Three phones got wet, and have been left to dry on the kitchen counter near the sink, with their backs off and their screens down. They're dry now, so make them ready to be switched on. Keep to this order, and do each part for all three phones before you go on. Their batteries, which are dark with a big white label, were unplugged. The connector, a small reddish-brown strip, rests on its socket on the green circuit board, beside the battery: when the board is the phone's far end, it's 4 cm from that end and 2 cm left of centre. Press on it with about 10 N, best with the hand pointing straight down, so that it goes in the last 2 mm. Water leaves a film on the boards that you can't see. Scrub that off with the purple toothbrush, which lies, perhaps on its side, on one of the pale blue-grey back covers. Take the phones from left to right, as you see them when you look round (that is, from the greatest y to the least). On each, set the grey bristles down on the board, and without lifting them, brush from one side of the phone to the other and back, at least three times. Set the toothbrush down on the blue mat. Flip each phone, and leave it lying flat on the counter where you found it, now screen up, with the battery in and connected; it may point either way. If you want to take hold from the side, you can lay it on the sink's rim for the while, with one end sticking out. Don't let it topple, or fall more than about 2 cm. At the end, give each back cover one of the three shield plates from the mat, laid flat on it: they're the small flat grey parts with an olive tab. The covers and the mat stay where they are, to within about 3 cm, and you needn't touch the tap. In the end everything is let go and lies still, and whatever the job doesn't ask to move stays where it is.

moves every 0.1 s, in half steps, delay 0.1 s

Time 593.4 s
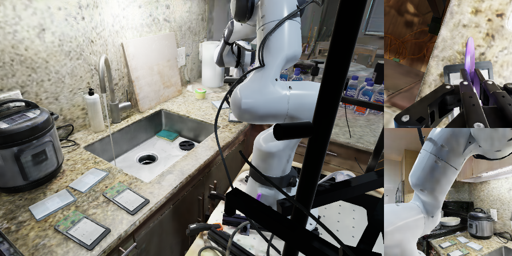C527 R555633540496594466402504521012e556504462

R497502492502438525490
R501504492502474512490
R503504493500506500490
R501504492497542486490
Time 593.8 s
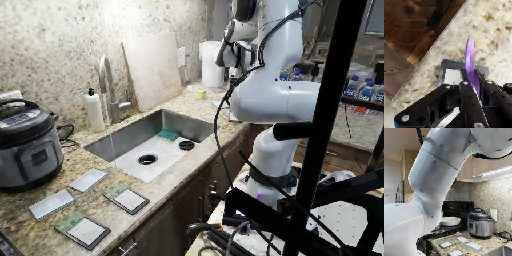C527 R555633541496594466400494497012e557504462

R499502491497570477490
R499502491496574474490
R497502492497568477490
R493502491498532490490
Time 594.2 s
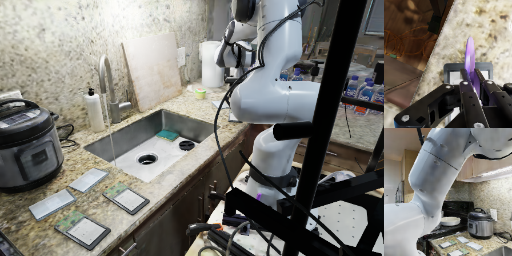C527 R556633541496594466403504523012e557504462

R491502492498500504490
R492502492501464518490
R492502492502436527490
R494502493504434528490
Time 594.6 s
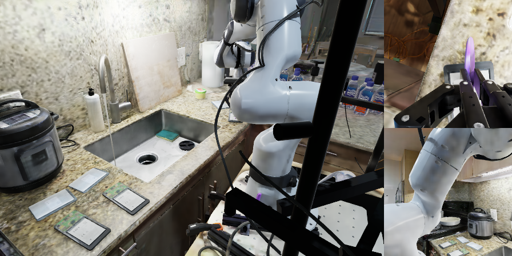C527 R555633540497594466402504521012e556504463

R497504492502440525490
R501504492502474512490
R501504492500506500490
R501502492497542486490
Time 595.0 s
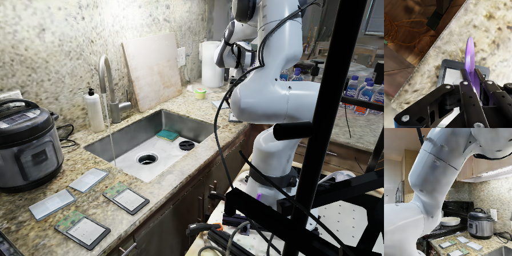C527 R555634541496594466400494497012e557505463

R499502491497570477490
R499502491496572474490
R497504492496568479490
R491504492498532490490
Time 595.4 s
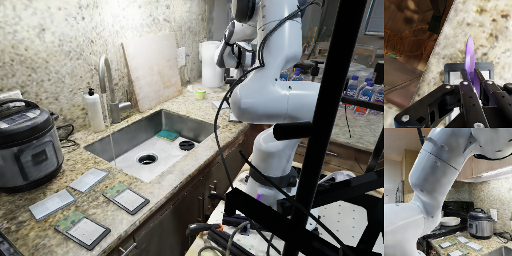C527 R556634541496594466403504523012e557505463

R491502492499500502490
R492502492502464516490
R494502493502436525490
R495502491504432528490
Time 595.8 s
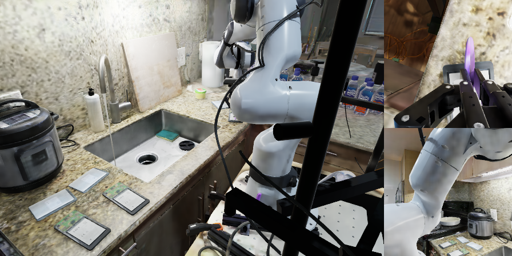C527 R555634541496594466402504521012e556505463

R497504492502438525490
R501504492502474512490
R504504491500506500490
R501502492497544486490
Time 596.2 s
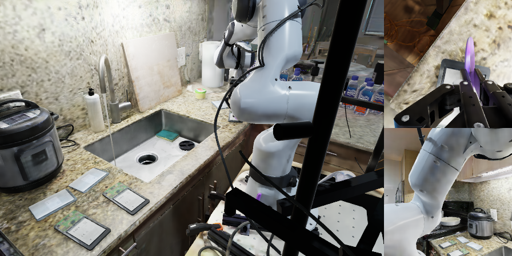C527 R555634541496594466400494496012e557505463

R499502491497570477490
R499502491497570477490
R495504491497558481490
R493480491498534490490
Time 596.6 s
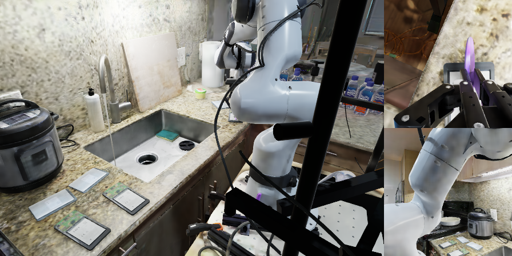C527 R556635541496594467403504522012e557505463

R491458492499516497490
R493434491499508502490
R493414491499506502490
R493424486497506501490
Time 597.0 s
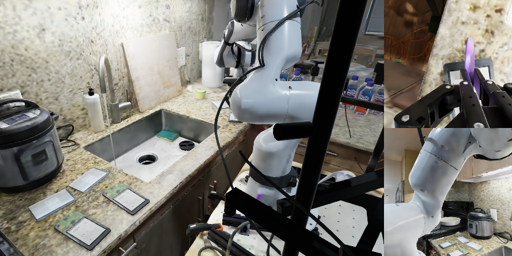C527 R556632541496594467405506529012e556504462

R492444483497506501490
R491466481495506502490
R491482481495506502490
R492488479495506502490
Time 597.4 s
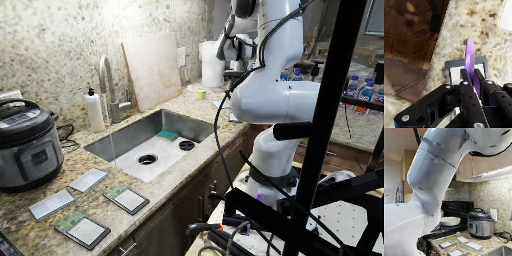C527 R556625542496595468405506529012e556501459

R491488481495506502490
R492488483496504500490
R494490489
R497492492
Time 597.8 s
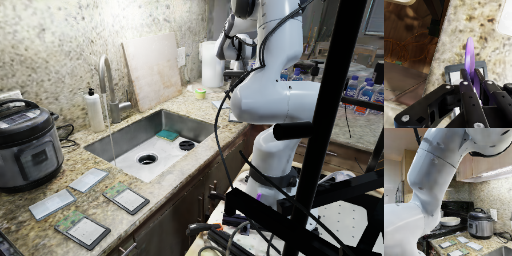C527 R555625540495594466405506531012e556501459

R498494495
R502498496
hold
hold
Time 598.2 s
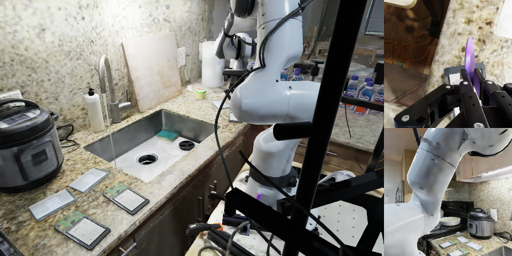C527 R555623540495594466405507531012e556500458

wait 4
R508502508e503502503
R531506520503496503490e509510510
R569510538506490507490e519522521
R609518559508482508490e528538536
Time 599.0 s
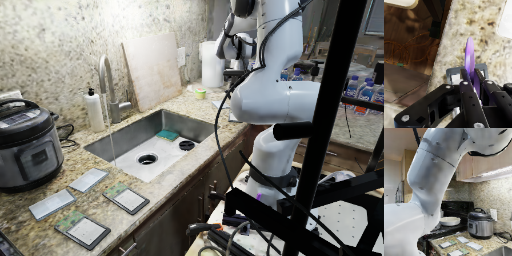C527 R556624539496594466405507531012e556500459

R649526578511474511490e542556550
R679536589511468511490e551574563
R701546590511464511490e557588570
R710548583509460508490e562598570
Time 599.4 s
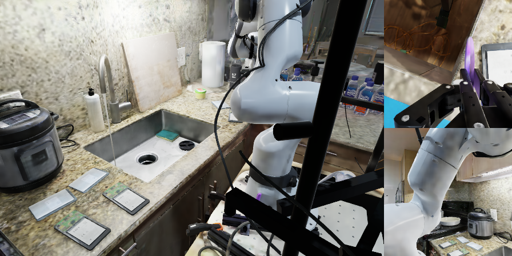C527 R578624546496595470402503521012e561504462

R706548572508458506490e561602567
R691544562506458502490e557600559
R667538551504460502490e551594550
R632532543502464501490e543584542
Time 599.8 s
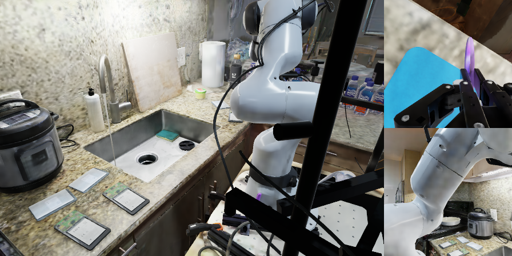C527 R608627552499596474400500503012e568513468

R590528534500472500490e532570533
R549522527499482502490e520552524
R521518522499488502490
R507516518498492504490
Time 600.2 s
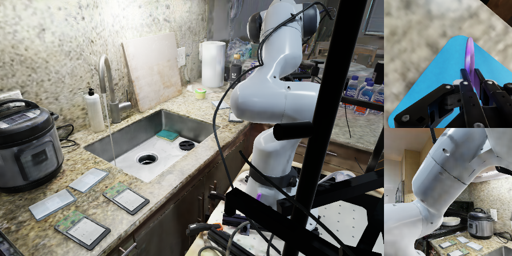C527 R622629555503597475400501493012e572519471

R506514516498494504490
R505514513497494501490
R508516512497494501490
R508514512
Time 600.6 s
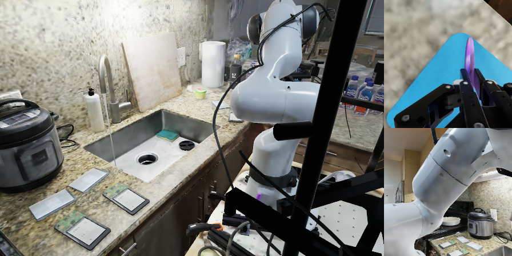C527 R622630556503597475400500491012e572520472

R507510509
R506504507
R505498504
R502494501
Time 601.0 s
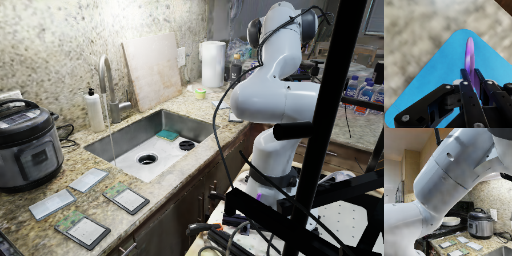C527 R623632557503596474401500489012e573523473

R500494500
R496496498
R497498497
R495500496
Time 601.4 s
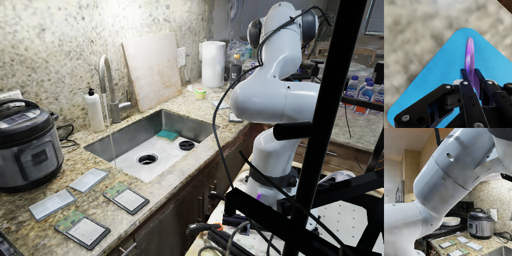C527 R623631558503596474401500489012e573524473

R495500496
R495500496
R495500496
R495500496
R495500496
R495500496
R497500497
R496498498
R498496499
R498496499
R498496499
hold
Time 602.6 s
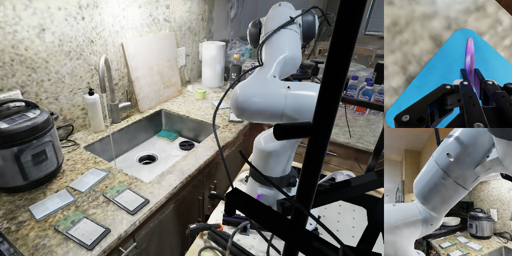C527 R623632557503596474401500489012e573524473

hold
hold
hold
hold
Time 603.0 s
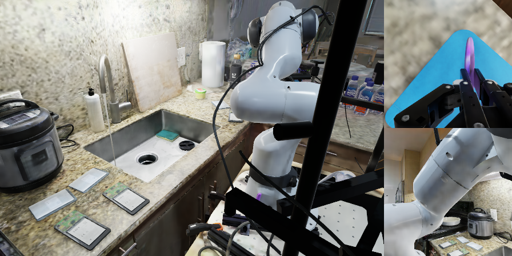C527 R623631557503596474401500489012e573523473

hold
R501512503
R503520503
R503526503
R503524503
R504526506
R506526507
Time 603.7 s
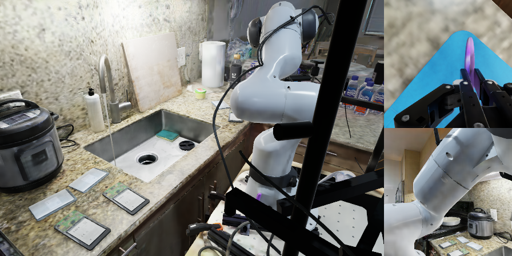C527 R622633556502596474401499489012e573523473

R507528509
R507528509
R507528509
R507528509
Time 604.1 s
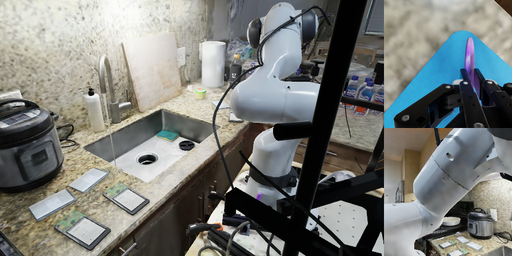C527 R622635556502596474401499489012e573523473

R507524509
R507520509
R507518509
R506514511
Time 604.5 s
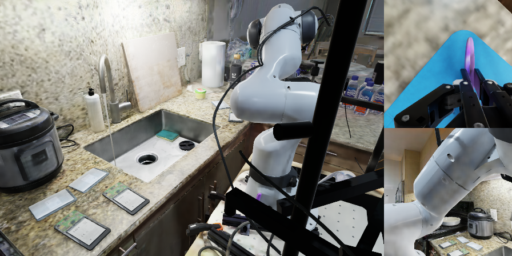C527 R622636556503596473401500489012e573524474

R507514509
R505510509
R505504509
R505500509
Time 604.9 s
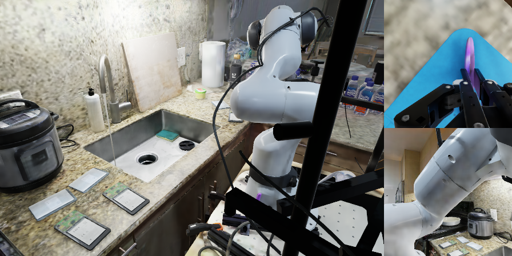C527 R622638556503596474401500489012e573525474

R506498507
R506498502
R503498497
R502498496
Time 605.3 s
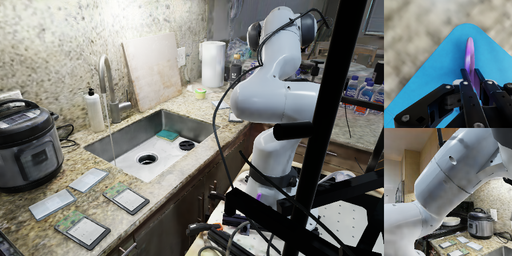C527 R623638558503597475401501489012e574526474

R500498496
R498498495
R498498495
R497498497
R497498497
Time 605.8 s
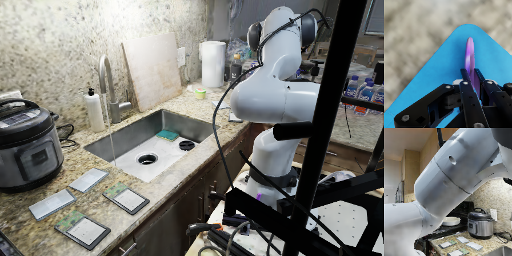C527 R623638558503597474401500489012e574526474

hold
hold
hold
R498498499500500500519
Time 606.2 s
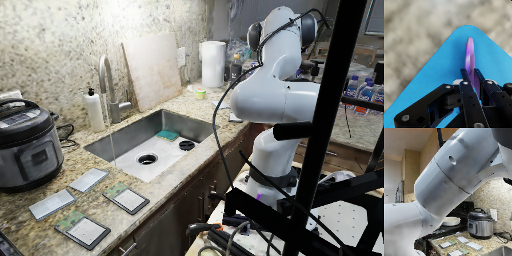C527 R623638557503597474401500489012e574526474

R498498499500500500519
R498498499500500500518
R500498500500500500509
hold
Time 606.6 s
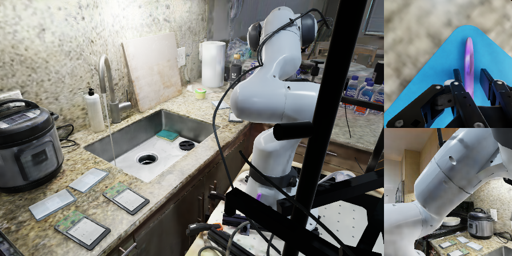C527 R623638557503597474401500489030e574526474

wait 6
R481472490
R461444479
R434444466
R414454451
R403472437
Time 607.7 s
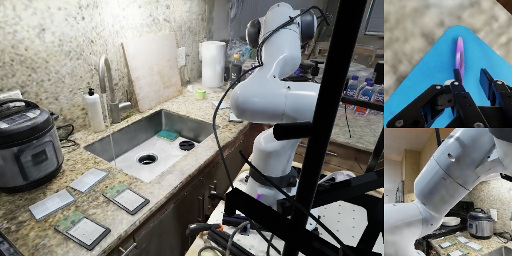C527 R619633557502597474401500489030e571522473

R421488440
R425496440
R428498439
R421496436
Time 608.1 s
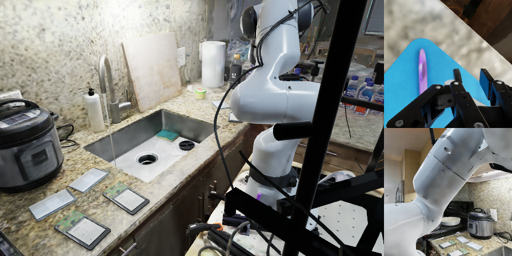C527 R606631552501596473401498490030e565514469

R435494444
R430492444
R428492444504498495500
R421492440504498495500
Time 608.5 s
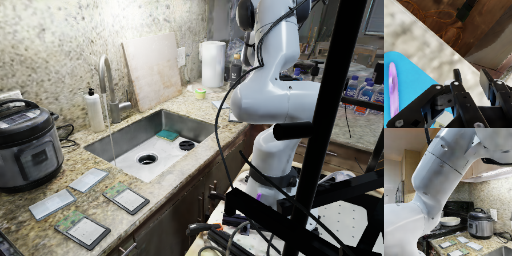C527 R595631546501596472400498490030e561508465

R435494449504498495500
R431492447504498495500
R428492445504498495500
R420492442506496496500
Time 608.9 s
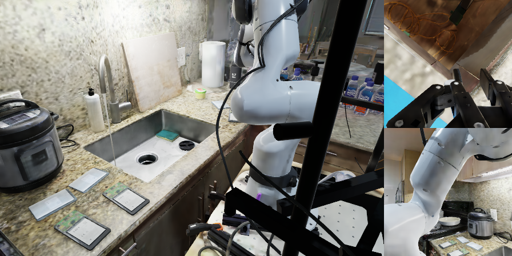C527 R584631540500596472400498491030e557502461

R434494450506496496500
R430492449506496496500
R429492448504496495500
R421492445504496495500
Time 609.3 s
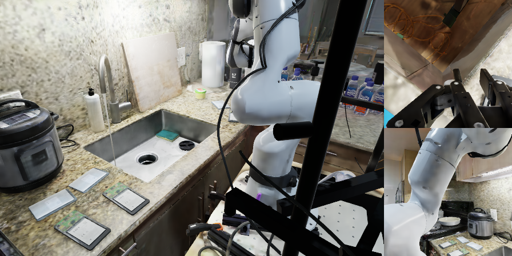C527 R573630534500596472400497491030e553498456

R435494453505496493500
R433494452507496494500
R430494449507496494500
R423492446506496496500
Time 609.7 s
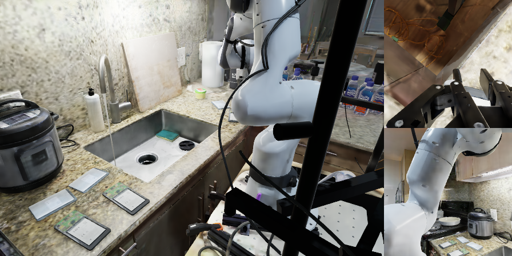C527 R562630529501596472400498491030e551495452

R437492454506496496500
R435490453506496496505
R432490451506496496505
R426490449506496496500
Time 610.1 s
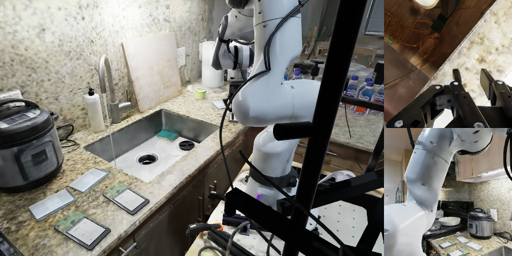C527 R551629523501596471400498491033e548492448

R438490456506496496500
R427462452508498497540
R417436445508498497540
R437440454508498497540
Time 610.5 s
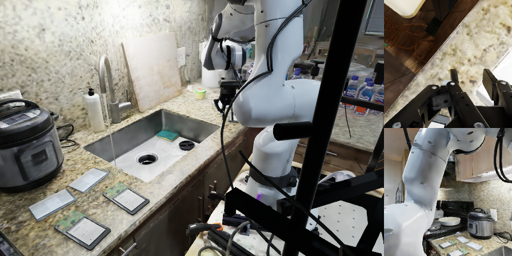C527 R540627518501596471400498491042e546489443

R460454461506496496540
R491474470504496495532
R508490477502498494522
R512498481502498494513
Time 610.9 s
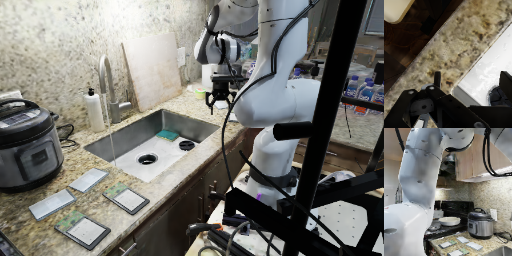C527 R532621514500596474400498491081e546486437

R511500485
R508498491
R504496495
hold
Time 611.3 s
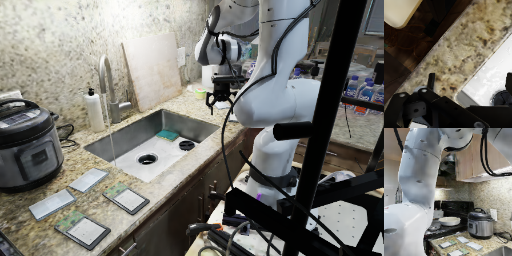C527 R534621512503596473401500490089e547485436

R497498503
R497502503
R498504504
R500504504
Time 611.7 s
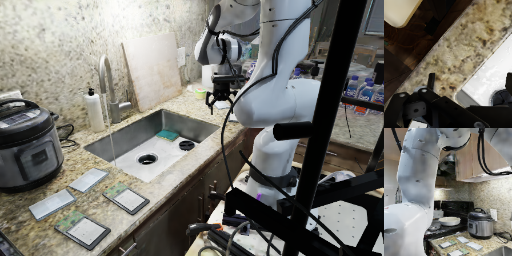C527 R534620512503597475401500490089e547484434

R503502503
R503502503
R501502503
hold
hold
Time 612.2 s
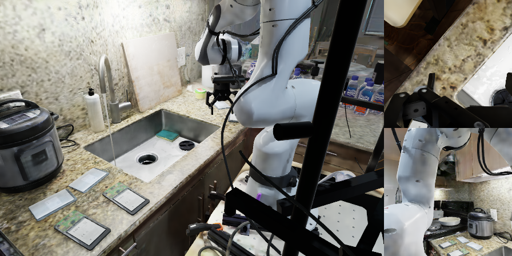C527 R534621512503597475401500490089e547484434

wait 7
R493502501e496502505
R470504498500494500500e490502502
R436506492503490499500e480502500
R395510481503484497500e467504497
R352512465506478496500e455504489
R319516445509474495500e444504483
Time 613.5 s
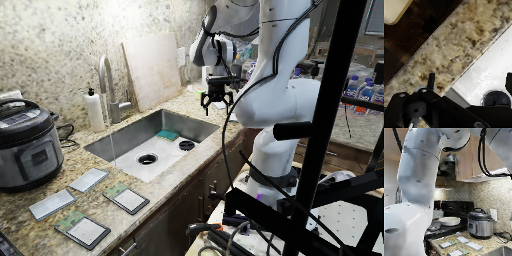C527 R525621511504597476401501484089e544485434

R294518421510470496500e437504475
R282522394513466495500e434502466
R276522362514462497500e432502456
R277524329514460497500e434502446
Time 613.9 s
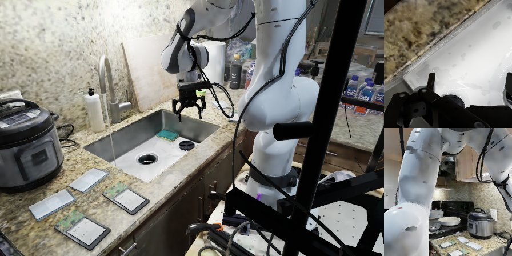C527 R494624499509598482405503468089e535485431

R286522298515458500500e436502436
R359516351511472500500e458500452
R372516335510470502500e463500445
R382516313511468505500e465500439
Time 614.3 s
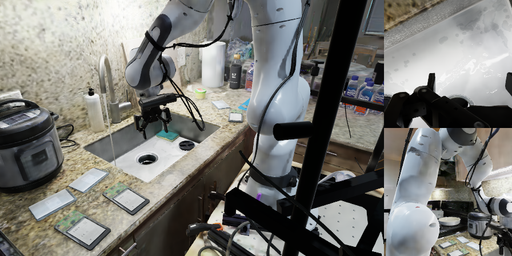C527 R461627472512599490414505450089e526486422

R374518264510462507500e464500426
R409514309508472506500e476500440
R425514288508470508500e479498432
R443512280507468509500e486498431
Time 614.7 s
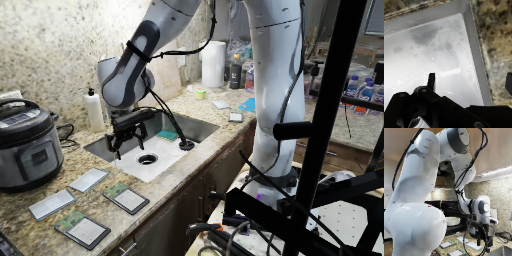C527 R443629440510599496424505436089e520486413

R455512253507466509500e489498424
R473512230504464510500e494500417
R495512235502466510500e499500419
R515512261502468510500e505500426
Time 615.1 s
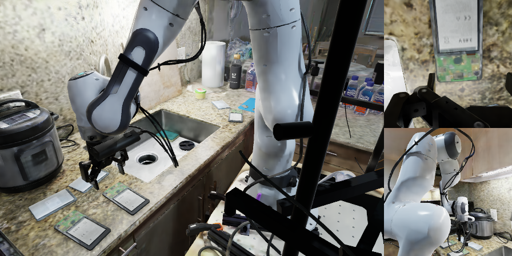C527 R434631403505600499436503423089e518486403

R529510299501474507500e509500437
R533508340501478507500e510500450
R532506383500484504500e512498462
R525504430500490504500e510498476
